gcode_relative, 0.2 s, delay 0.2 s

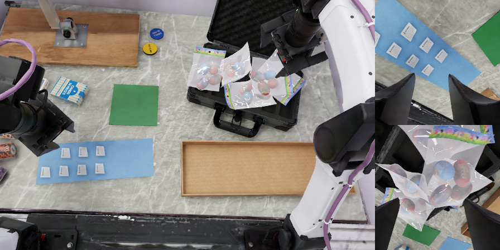R 440 -270 191, 26 -19 -95, -90 -40 -17, 87. L 233 244 130, 33 6 -94, 72 -66 21, 47. Camera 13 4 707, 41 -9 -91, 0 -100 9

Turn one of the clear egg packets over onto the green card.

T1 G91 G1 X0.4 Y0.3 Z0.2 A-0.1 B-0.3 C0.2 S87.0
T2 G91 G1 X-5.2 Y6.4 Z-6.6 A-2.3 B3.9 C7.2 S46.6
